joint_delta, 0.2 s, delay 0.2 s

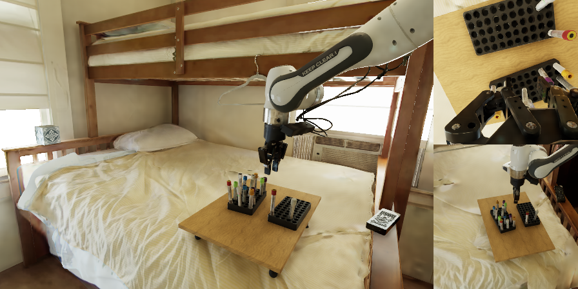R joints -23 14 16 -109 -8 125 0, 616 -95 355, 3 -3 -100, 6 100 -3, 41. Camera 194 599 617, 69 -69 -22, -70 -71 3

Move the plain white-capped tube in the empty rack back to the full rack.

R495295524214584621203499
